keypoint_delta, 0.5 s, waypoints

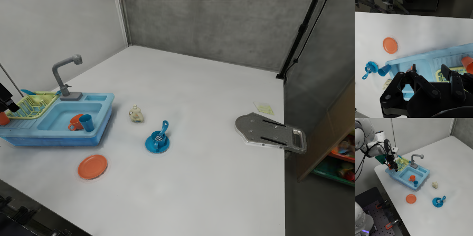R -528 358 429, 27 96 -3, -91 26 31, 66. Camera 564, 0 67 74, 100 -1 0

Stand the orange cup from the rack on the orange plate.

R425517534431531501439486513
